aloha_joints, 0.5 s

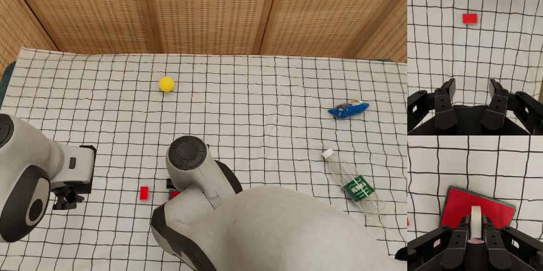R joints 32 17 4 -140 -2 158 -10, 395 33 47, 0 1 -100, 3 -100 -1, 14. L joints -15 -20 24 -159 12 139 41, 371 295 172, 0 0 -100, -100 -4 0, 51. Camera 231 -1 870, 37 1 -93, 3 -100 0
[-0.265, -0.344, 0.414, -2.767, 0.211, 2.434, 0.710, 0.60, 0.553, 0.300, 0.064, -2.444, -0.034, 2.750, -0.178, 0.16]

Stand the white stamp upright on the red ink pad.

[-0.265, -0.344, 0.409, -2.764, 0.211, 2.434, 0.710, 0.60, 0.551, 0.290, 0.064, -2.453, -0.033, 2.748, -0.181, 0.01]
